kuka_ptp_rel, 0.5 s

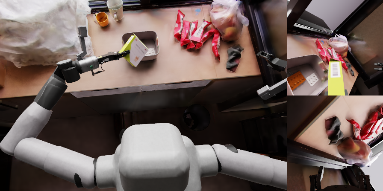R joints 71 112 -53 -102 -10 -49 58, 369 -523 203, 63 -1 -77, 53 73 42, 70. L joints -73 66 76 -102 -122 33 -14, 489 79 162, 37 -89 -26, -55 -44 71, 34. Camera 75 34 906, 26 -3 -97, -10 -99 0

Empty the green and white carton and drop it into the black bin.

R: GRIP(70.4)
L: PTP_REL {A1 4.34, A2 -8.72, A3 -2.05, A4 -3.00, A5 -24.78, A6 -24.16, A7 23.24}
L: GRIP(31.0)
